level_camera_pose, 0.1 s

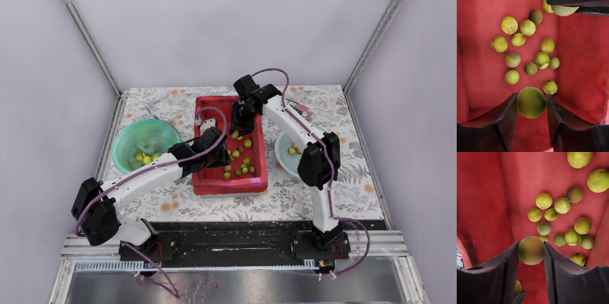R 18 779 542, -36 90 26, 93 37 1, 30. L -22 782 430, 30 73 61, 93 -38 -1, 33. Camera 956, -1 86 50, 100 1 0
R505695385464590526593537501030 L494696358530573561593462499033

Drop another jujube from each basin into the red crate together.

R502698385463589526593538500017 L496698358528573563593463502020
